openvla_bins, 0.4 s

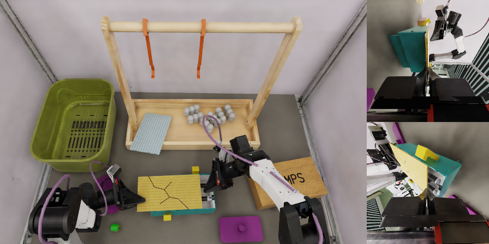R 84 239 939, -75 38 54, 66 35 66, 0. L -149 277 932, 96 -21 18, 5 -53 -85, 4. Camera 1050, 1 -50 -86

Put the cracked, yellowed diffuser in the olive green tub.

128 128 128 128 127 127 0 128 128 128 128 128 128 0
